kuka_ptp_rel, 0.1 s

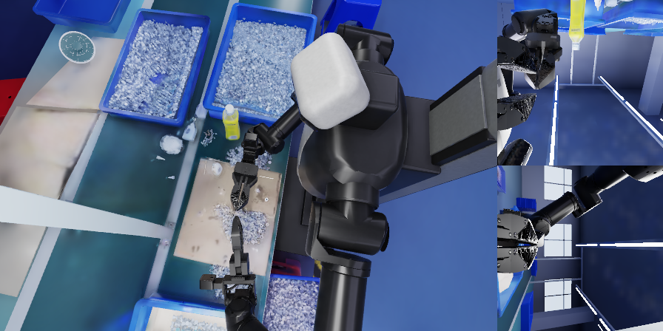R joints -8 -17 55 -90 -28 -30 43, 250 192 251, 2 93 37, 100 -2 -1, 0. L joints 4 81 -43 -96 113 38 -82, 246 230 238, 26 -91 32, 0 33 94, 28. Camera 192 299 1047, 6 -30 -95, -98 -19 0

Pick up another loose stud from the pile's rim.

R: PTP_REL {A1 0.63, A2 -3.78, A3 -0.21, A4 -4.53, A5 0.01, A6 2.35, A7 -1.80}
R: GRIP(27.0)
L: GRIP(27.8)
